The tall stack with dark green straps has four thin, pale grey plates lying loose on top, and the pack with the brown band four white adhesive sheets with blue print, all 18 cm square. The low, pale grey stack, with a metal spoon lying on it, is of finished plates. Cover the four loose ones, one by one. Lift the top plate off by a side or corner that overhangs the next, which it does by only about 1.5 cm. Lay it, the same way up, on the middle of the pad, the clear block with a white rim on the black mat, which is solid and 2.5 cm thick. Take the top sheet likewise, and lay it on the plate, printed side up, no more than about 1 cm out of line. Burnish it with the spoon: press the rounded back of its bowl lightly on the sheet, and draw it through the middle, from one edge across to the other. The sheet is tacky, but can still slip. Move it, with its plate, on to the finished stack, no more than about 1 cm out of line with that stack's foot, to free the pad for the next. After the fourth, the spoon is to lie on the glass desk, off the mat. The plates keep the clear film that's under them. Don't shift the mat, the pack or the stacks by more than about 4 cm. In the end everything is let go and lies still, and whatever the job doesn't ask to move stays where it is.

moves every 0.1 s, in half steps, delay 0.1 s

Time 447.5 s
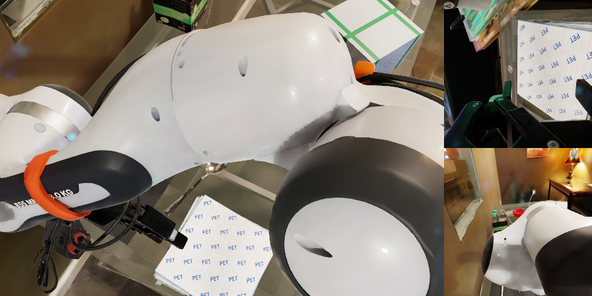C563 R491664289571562467446579529072e534558276

R509488501493496498500
R509488501493494498500
R510488503493494498500
R508490504
R504492505
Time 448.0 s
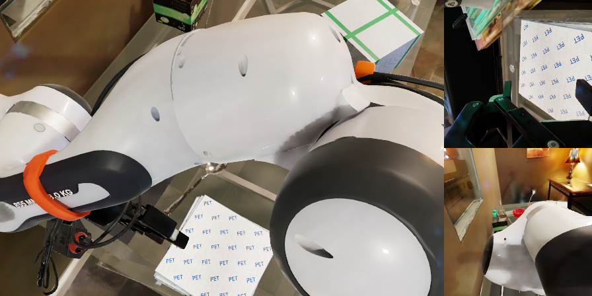C563 R492663289572560466446580526072e534558276

R501496504
R500498504
R497498503
R497500503
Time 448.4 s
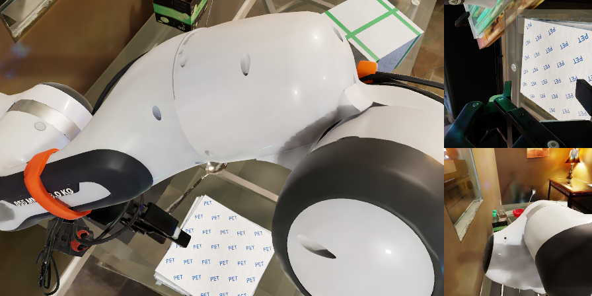C563 R492663289573560466446580525072e534558276

hold
hold
hold
hold
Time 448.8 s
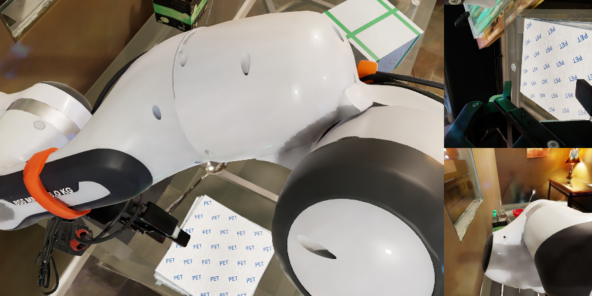C563 R492662289573560466445580525072e534558276

hold
hold
hold
hold
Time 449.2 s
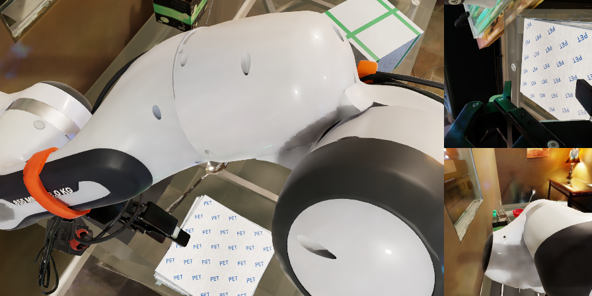C563 R492662289572560466445580525072e534558276

hold
hold
hold
hold
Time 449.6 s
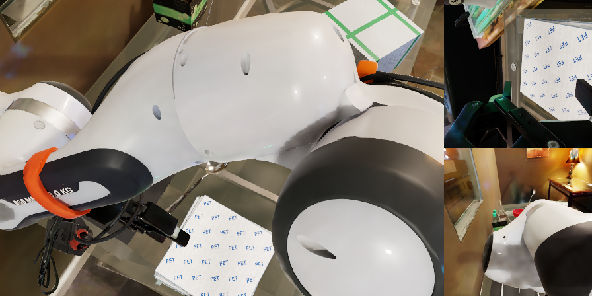C563 R492662289572560466445580525072e534558276

done
